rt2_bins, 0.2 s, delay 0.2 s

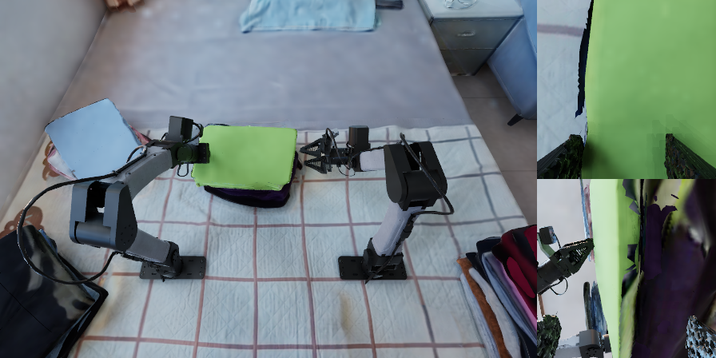R 360 -120 91, 17 95 -25, -4 -25 -97, 80. L 372 247 95, 53 -9 -84, -4 -100 8, 51. Camera -137 -11 848, 48 2 -88, 1 -100 -2

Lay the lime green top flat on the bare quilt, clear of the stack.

0 128 127 128 128 128 128 39 127 116 128 128 128 128 118
